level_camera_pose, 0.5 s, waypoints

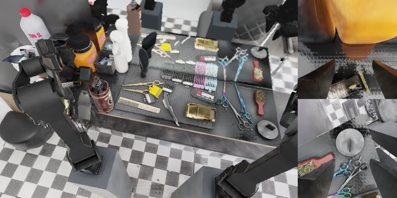R 474 584 291, 0 100 0, -60 0 -80, 51. L -310 658 533, 8 81 58, 99 1 -15, 54. Camera 709, 1 85 52, 100 -1 0
R618646323500600500440500420051 L423664383508581558599501485054

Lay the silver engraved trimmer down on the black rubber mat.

R619646323500600500440500420050 L424672382508581558599501486048
